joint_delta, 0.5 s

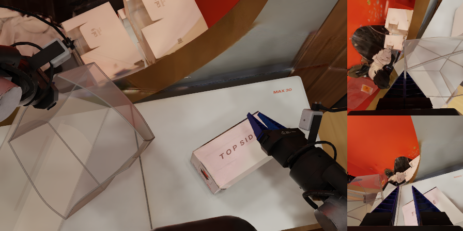R joints 25 -50 -7 -139 -48 25 -50, 379 -243 283, 88 35 -33, 9 -79 -60, 37. L joints -82 70 -56 -89 88 73 110, 520 204 344, 38 -23 -89, -84 -50 -23, 2. Camera 130 -2 1168, 31 -6 -95, -18 -98 0

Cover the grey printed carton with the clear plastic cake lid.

R500500500500500500500499 L595601560324473315293498
